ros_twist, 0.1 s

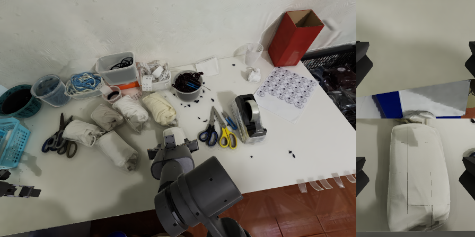R 598 -68 126, 56 15 -81, 26 -97 1, 78. L 405 426 96, -2 1 -100, 3 -100 -1, 78. Camera 415 -149 651, 47 12 -87, 9 -99 -9

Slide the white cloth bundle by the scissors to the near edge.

right_twist: {linear: {x: 0.030, y: -0.002, z: -0.053}, angular: {x: 0.04, y: -0.07, z: 0.06}}
right_gripper: {position: 0.078}
left_twist: {linear: {x: 0.000, y: 0.000, z: 0.000}, angular: {x: 0.00, y: 0.00, z: 0.00}}
left_gripper: {position: 0.078}
